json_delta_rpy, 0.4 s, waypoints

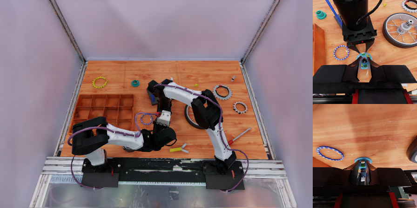R 252 -9 30, -8 -1 -100, -7 -100 2, 24. L 205 -6 67, 88 -22 -43, -25 -97 -2, 21. Camera -181 8 936, 51 3 -86, 2 -100 -2

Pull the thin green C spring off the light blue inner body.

{"right": {"position": {"x": -3.2, "y": -0.8, "z": -2.7}, "rotation": {"roll": -0.1, "pitch": 0.1, "yaw": -0.1}}, "left": {"position": {"x": 0.0, "y": -0.1, "z": 0.0}, "grip": 0.00}}
